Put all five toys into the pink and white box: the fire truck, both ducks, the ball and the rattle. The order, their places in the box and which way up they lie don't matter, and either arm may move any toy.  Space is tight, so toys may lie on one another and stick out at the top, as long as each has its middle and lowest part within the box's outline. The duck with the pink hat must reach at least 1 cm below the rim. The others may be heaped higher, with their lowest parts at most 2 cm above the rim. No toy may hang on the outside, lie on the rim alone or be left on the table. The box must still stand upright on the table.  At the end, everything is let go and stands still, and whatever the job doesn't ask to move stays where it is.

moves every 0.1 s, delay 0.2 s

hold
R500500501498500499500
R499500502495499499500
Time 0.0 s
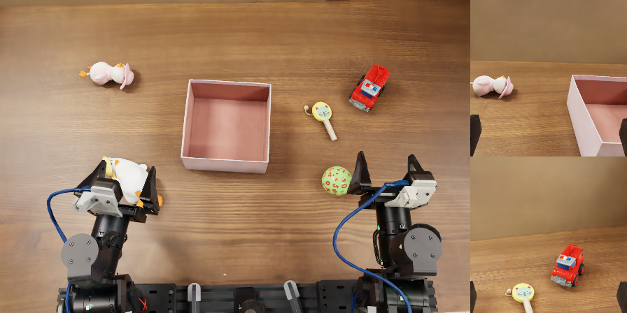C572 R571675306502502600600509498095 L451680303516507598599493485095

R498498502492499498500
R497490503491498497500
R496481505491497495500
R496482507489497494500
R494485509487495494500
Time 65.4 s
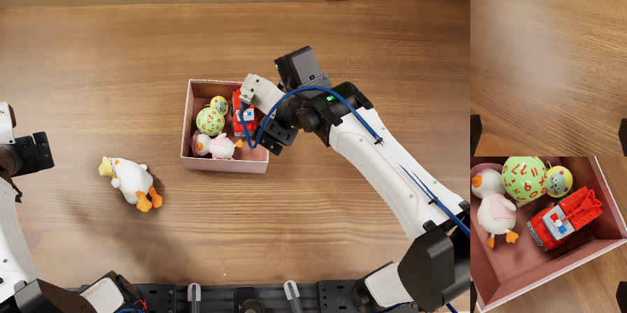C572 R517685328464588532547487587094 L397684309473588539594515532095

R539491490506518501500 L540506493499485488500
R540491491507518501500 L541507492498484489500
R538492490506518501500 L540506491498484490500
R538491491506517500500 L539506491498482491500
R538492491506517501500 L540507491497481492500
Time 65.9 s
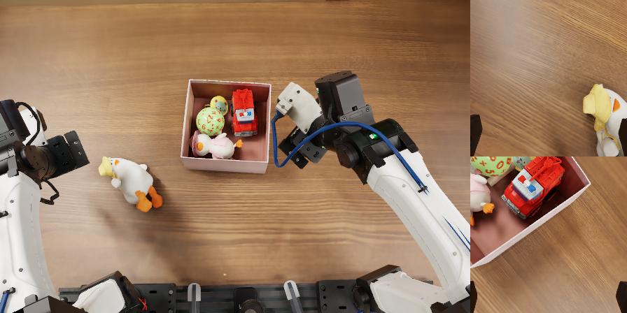C572 R533682323471583547565482574094 L414688307483593532590501544095

R539493491506517501500 L541507490496481493500
R534494492506515501500 L540508490495480494500
R527495494505513500500 L537507490496480496500
R522497495503511500500 L532508491496481497500
R519498497502509500500 L526508491496482498500
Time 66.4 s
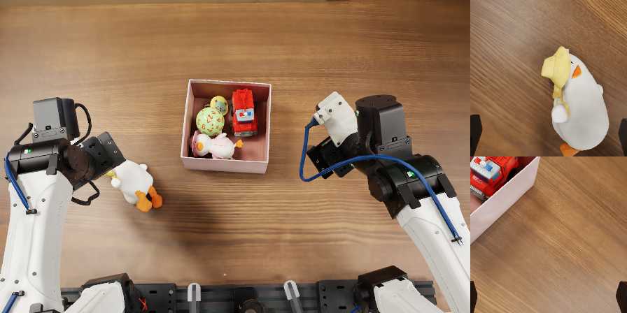C572 R547678318480578559579477557094 L431692304488597523581496558095

R513499499501507500500 L515506493497486499500
R507500500500504500500 L512505493497489500500
R504502500 L512504493497491501500
R504502500 L513505493497492501500
R503502500 L511504494497493501500
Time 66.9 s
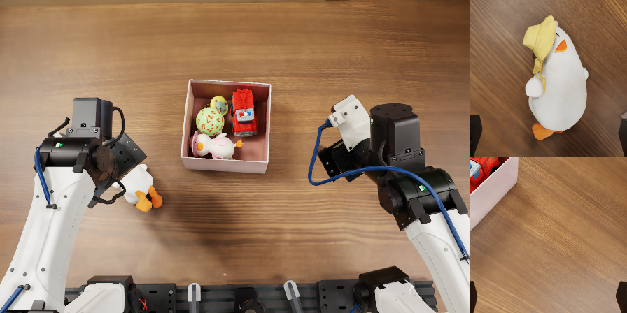C572 R552677317484576563583476550094 L440694303488598518571495570095

R503501500 L509503494497494501500
R503501500 L509503494497495501500
R502501500 L509502496498495501500
L508501496498495502500
L506501496499496502500
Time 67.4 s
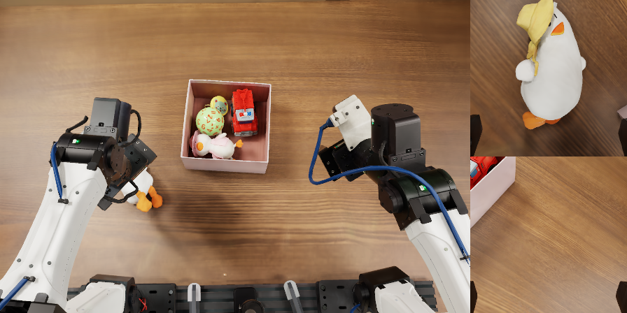C572 R552677317485576563584476549094 L445696302488598515566497575095

L503499497499497502500
L501498498
L501498498
L501498498
L501498499
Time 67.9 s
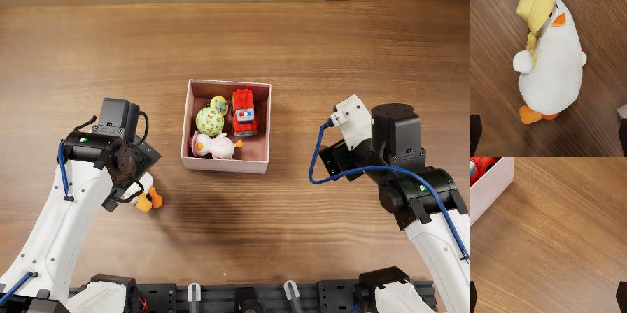C572 R553677317485576563584476548094 L447697301488598513564498577095

L501498500
L500498501
L500498501
L500498502
L500498502
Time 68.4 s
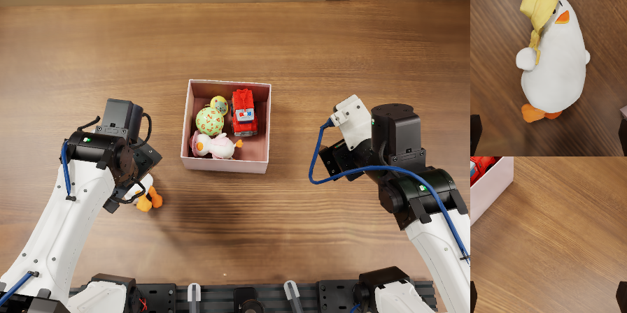C572 R553677317485576563584476548094 L447697300486598512563500577095

L501498502
L501498502
L501498502
L500498502
L500498501
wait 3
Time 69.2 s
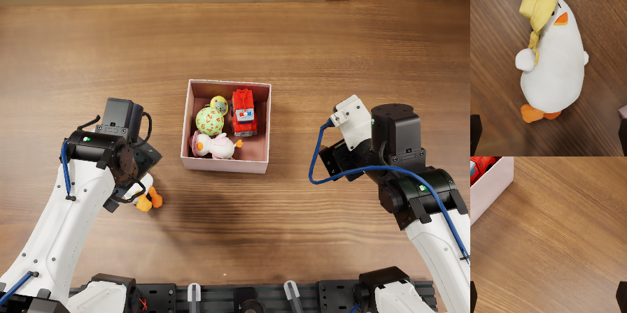C572 R553677317485576563584476548094 L447696300486598512563500577095

L498514503
L496529506501501500500
L493543504
L490552494495503501500
L491538491494502501500
L492532490494502500500
L493531494497501500500
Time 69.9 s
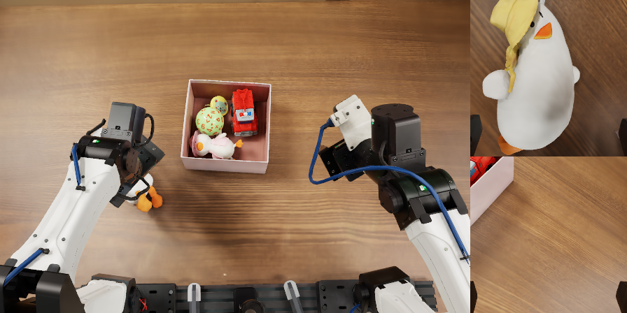C572 R553677317485576563584476548094 L446707305486598516564497577095

L493532492496501500500
L494530489495501500500
L495521490496501499494
L496514489496501499494
L497511489496501499488
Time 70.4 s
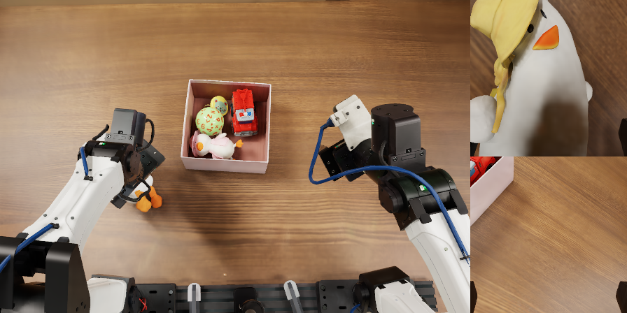C572 R553677317485576563584476548094 L445715306486598515565498576093

L498510490497500499488
L498510490497500499488
L498510490497500499488
L498508492497500499488
L499505495498500499488
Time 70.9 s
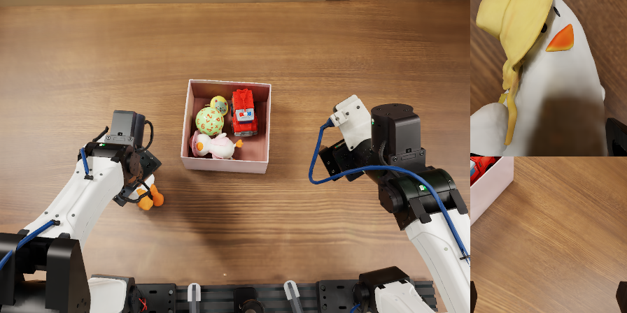C572 R553677317485576563584476548094 L444717305485598514565499576073

L500504496499501499488
L500504495499500500488
L500503495498500500488
L500502495498500500494
L500502496498500500494
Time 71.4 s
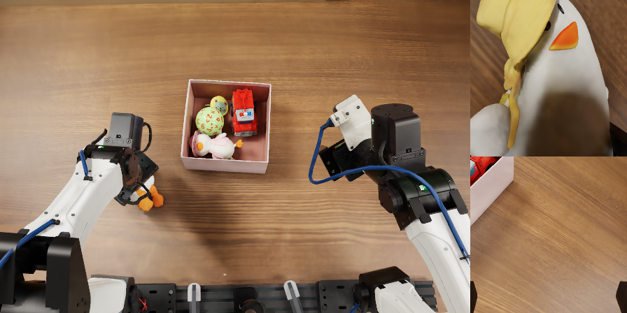C572 R553677317485576563584476548094 L444718305487598514565498576063

L500487497499501500494
L501473498500502500504
L506452504503506500500
L512433520511511499500
L517427533517513499500
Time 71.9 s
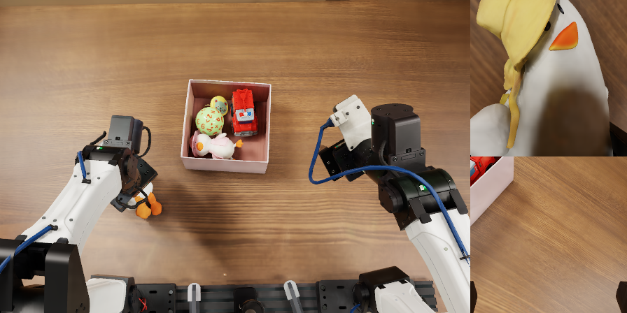C572 R553677317485576563584476548094 L444716299486599506566505575063

L521431533517514499500
L516453525512510499500
L510469519510506499500
L507478515508503499500
L506479514508502499500
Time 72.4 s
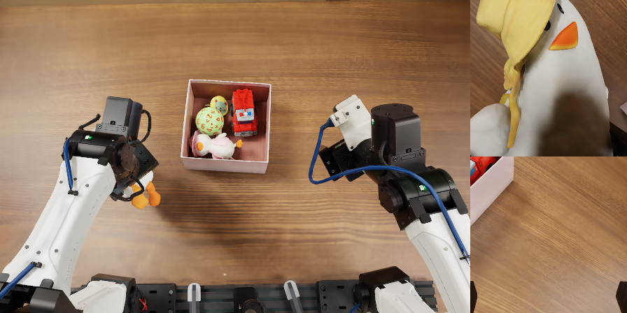C572 R553677317485576563584476548094 L447699303488598514575499567063

L506479514508502499500
L506479514508502499500
L505482512507501499500
L503489507505501500500
L501495503
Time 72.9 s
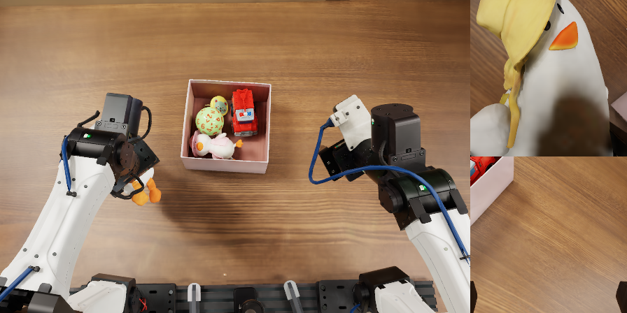C572 R553677317485576563584476548094 L448695305489598518576497565063

L500498502
hold
hold
hold
hold
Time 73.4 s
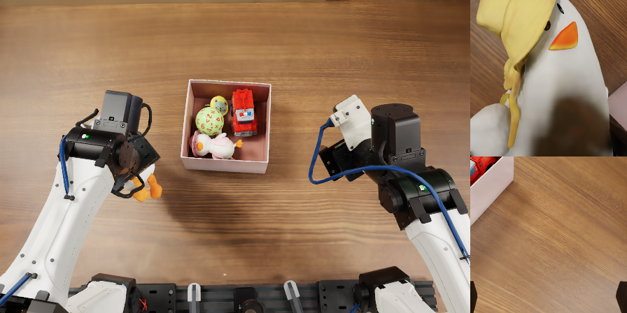C572 R553677317485576563584476548094 L449693306489597521576494565063

L512495508501505500500
L524490515502510500500
L520493512501508500500
L521496511500509501500
L525496513500511501500
L533492518501514501500
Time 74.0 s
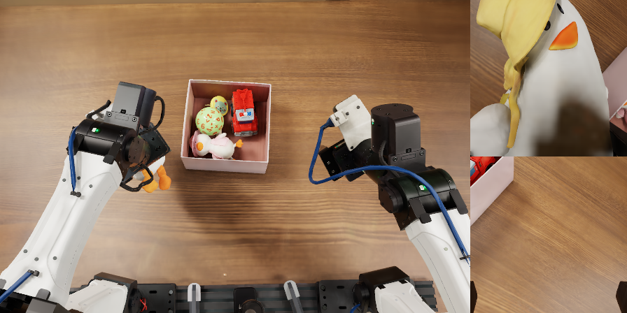C572 R553677317485576563584476548094 L456689311492596526581491557063

L522496513500510501500
L522497513500511501500
L525496515500512501500
L533493518500515501500
L523498512499511501500
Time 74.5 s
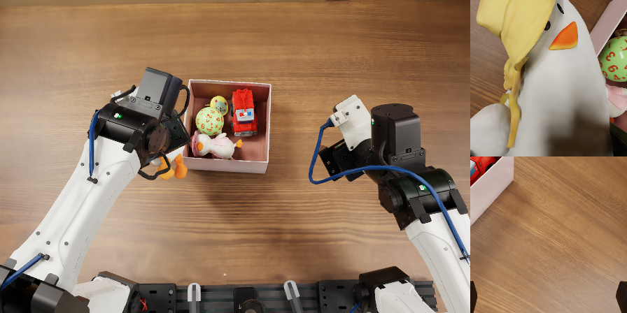C572 R553677317485576563584476549094 L467685318497595531589489544063

L524499512499511501500
L528499514500513500500
L536497519501516500500
L525500512500512500500
L527504514500512500500
